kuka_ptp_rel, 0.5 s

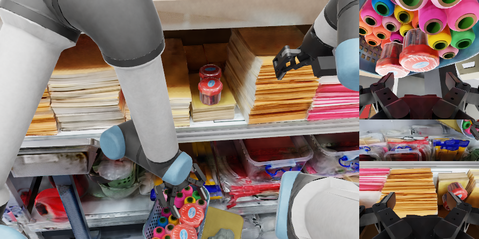R joints -202 -131 142 -128 -81 163, 347 -262 254, 47 -2 -88, 4 100 0, 85. L joints -225 -46 125 -153 -134 -68, 270 -10 -98, -63 -36 -69, 50 -87 0, 85. Camera -204 88 625, 75 -11 -65, -14 -99 0

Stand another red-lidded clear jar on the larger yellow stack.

R: GRIP(85.0)
L: PTP_REL {A1 -0.08, A2 1.34, A3 -0.32, A4 -1.04, A5 -0.05, A6 -0.09}
L: GRIP(45.0)
